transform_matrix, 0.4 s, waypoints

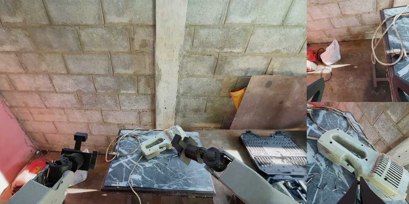R 610 -32 134, 66 58 -47, 75 -50 44, 4. L 560 366 139, 76 8 -64, -3 -99 -17, 89. Base. Camera 154 60 708, 82 1 -58, 1 -100 -1
right matrix: -0.024 0.747 0.665 0.610 0.643 -0.498 0.582 -0.032 0.765 0.442 -0.468 0.134; gripper: 0.004
left matrix: 0.645 -0.032 0.763 0.560 -0.148 -0.985 0.084 0.366 0.749 -0.168 -0.641 0.139; gripper: 0.089
base: 0.000 0.000 0.000

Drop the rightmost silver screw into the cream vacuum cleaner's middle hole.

right matrix: 0.126 0.528 0.840 0.638 0.334 -0.820 0.465 -0.016 0.934 0.222 -0.280 0.122; gripper: 0.002
left matrix: 0.645 -0.032 0.763 0.559 -0.148 -0.985 0.084 0.366 0.749 -0.168 -0.641 0.139
